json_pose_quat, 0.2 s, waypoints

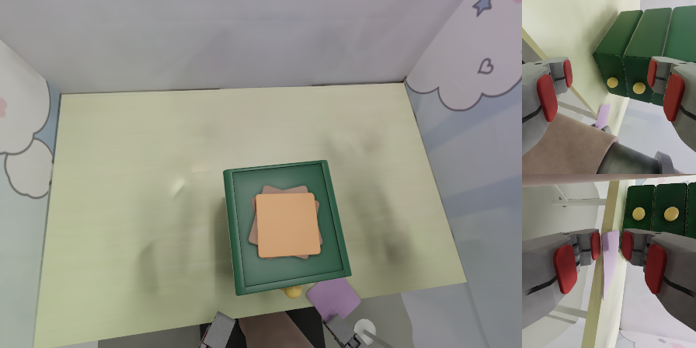R 95 -113 8, 81 54 -22, 19 11 98, 38. L 139 136 91, 75 -50 -44, 36 -24 90, 106. Camera 285 102 629, 26 -14 -95, -11 -99 12
{"right": {"position": [0.095, -0.113, 0.008], "rotation": [0.293, 0.372, 0.686, 0.552], "gripper": 0.038}, "left": {"position": [0.139, 0.136, 0.091], "rotation": [0.468, 0.747, 0.400, 0.251], "gripper": 0.106}}

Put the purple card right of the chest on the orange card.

{"right": {"position": [0.103, -0.112, 0.008], "rotation": [0.297, 0.369, 0.682, 0.558], "gripper": 0.037}, "left": {"position": [0.136, 0.135, 0.089], "rotation": [0.467, 0.748, 0.402, 0.247]}}
